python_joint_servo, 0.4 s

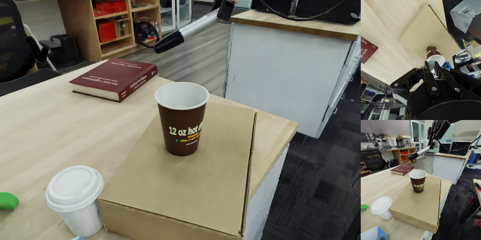R joints 10 -10 4 -122 21 127 -48, 539 201 303, 20 32 -93, -79 61 4, 20. Camera 393 626 381, 39 -74 -56, -89 -46 -1
arm.servo_j([0.176, -0.182, 0.078, -2.128, 0.367, 2.213, -0.832])
arm.gripper.move(0.020)

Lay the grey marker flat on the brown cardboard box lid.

arm.servo_j([0.289, -0.101, -0.101, -2.423, 1.106, 2.599, -1.696])
arm.gripper.move(0.000)
